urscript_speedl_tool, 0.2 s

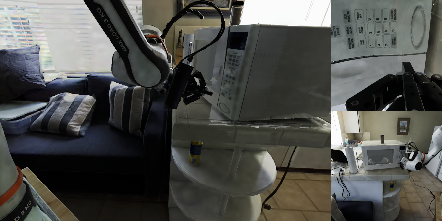R 164 192 574, 92 32 25, -31 95 -6, 0. Camera 863, 1 43 90, 100 -3 0

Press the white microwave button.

speedl(in_tool([0.066, 0.065, 0.032, -0.42, 0.16, 0.07]), a=5)
rq_move(255)
